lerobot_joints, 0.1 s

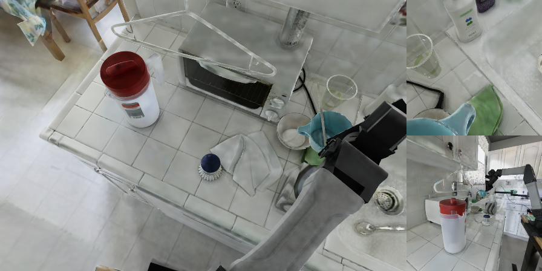R joints -31 111 113 -44 3 19, 442 -258 252, 61 -43 -67, -70 -68 -21, 3. Camera 155 -15 800, 39 11 -91, 26 -96 -1
{"j1.pos": -30.7, "j2.pos": 111.1, "j3.pos": 112.8, "j4.pos": -43.7, "j5.pos": 3.3, "j6.pos": 18.8, "grip.pos": 5}

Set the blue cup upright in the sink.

{"j1.pos": -32.1, "j2.pos": 115.3, "j3.pos": 121.4, "j4.pos": -48.4, "j5.pos": 4.5, "j6.pos": 19.2, "grip.pos": 0}
